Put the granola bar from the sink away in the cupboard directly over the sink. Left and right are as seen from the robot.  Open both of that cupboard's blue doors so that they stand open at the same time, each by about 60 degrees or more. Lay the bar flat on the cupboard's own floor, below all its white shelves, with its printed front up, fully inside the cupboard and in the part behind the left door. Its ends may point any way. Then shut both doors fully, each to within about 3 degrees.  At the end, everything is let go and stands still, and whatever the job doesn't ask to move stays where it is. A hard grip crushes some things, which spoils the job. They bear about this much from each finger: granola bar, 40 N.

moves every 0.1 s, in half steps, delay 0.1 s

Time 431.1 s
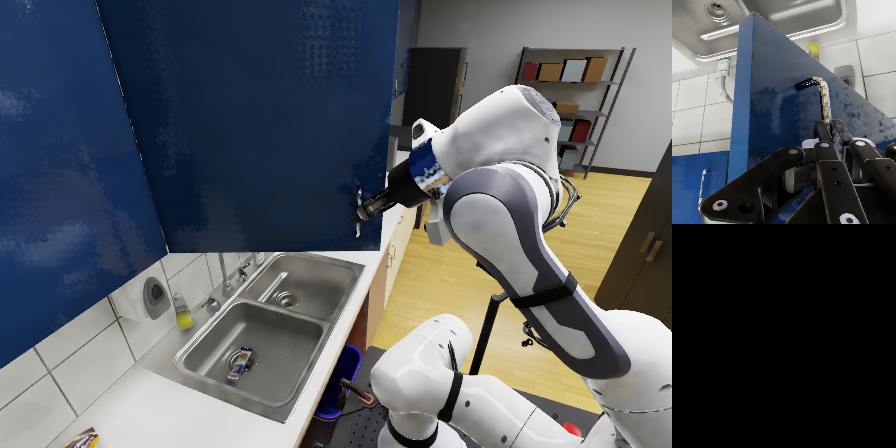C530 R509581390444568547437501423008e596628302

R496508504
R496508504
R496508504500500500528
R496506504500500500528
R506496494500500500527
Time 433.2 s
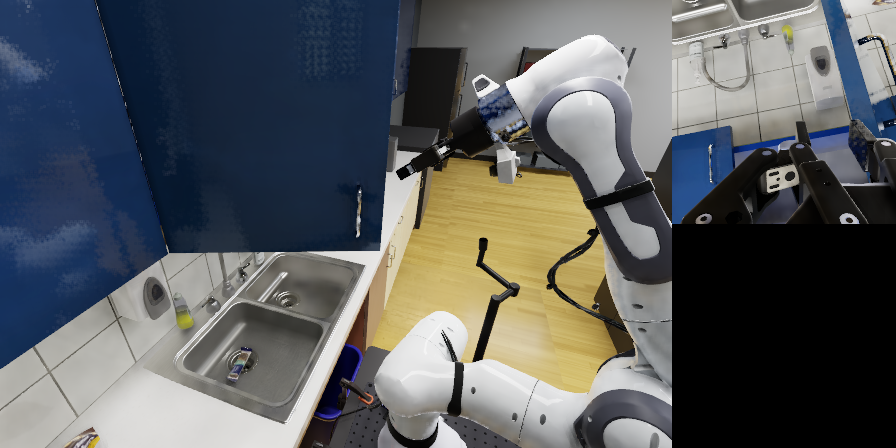C530 R531564408428562531452487413035e605615318

R449512691517480514500
R443516685517482514500
R441516682518484516500
R436516681520484514500
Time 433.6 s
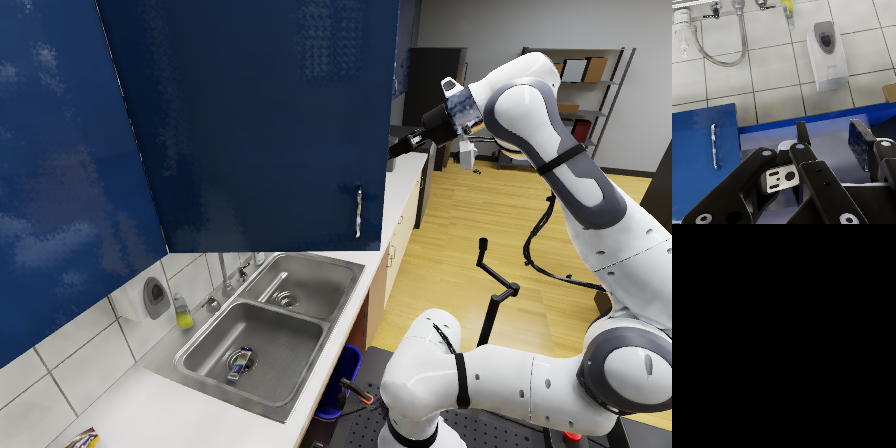C530 R522565434421556525461487409035e609607334

R432518679521484516500
R425518675521486516500
R421514673521486516500
R412514670521488516500
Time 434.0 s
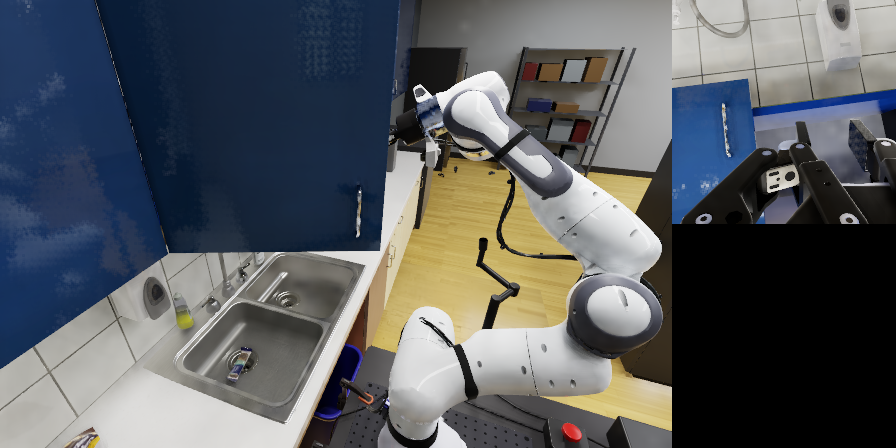C530 R511568455416549523468488406035e610601349

R407514668521490516500
R397518663520490517500
R391520660520492517500
R384522653518492516500
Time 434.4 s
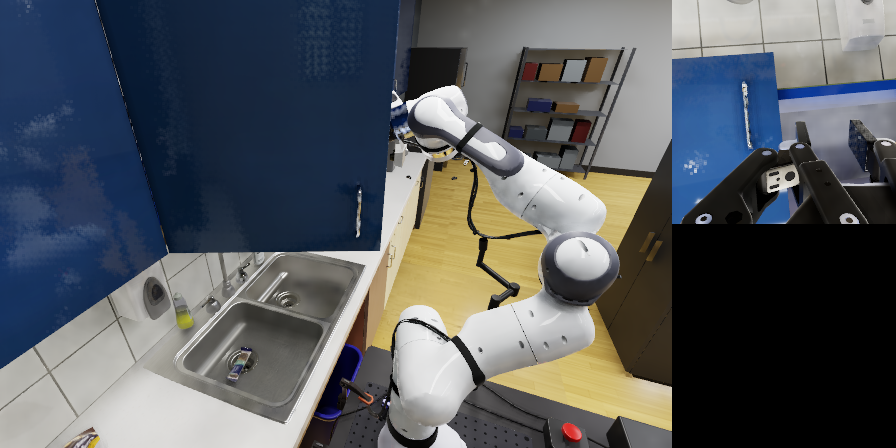C530 R494572480411540521474492404035e606595372

R380524649517492517500
R382524633515494516500
R386526621514494514500
R396528594513496510500
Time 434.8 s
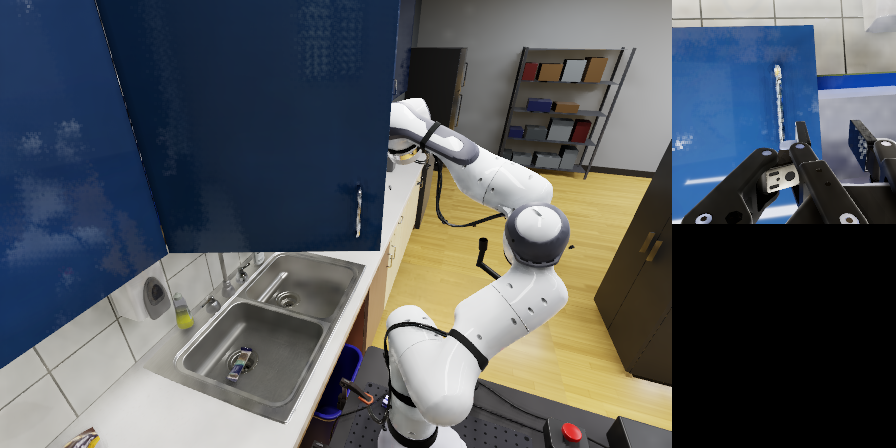C530 R475576498407532519478496402035e598594392

R406530573510498507500
R423528556507500504500
R437528545507502501500
R462524538506502500500
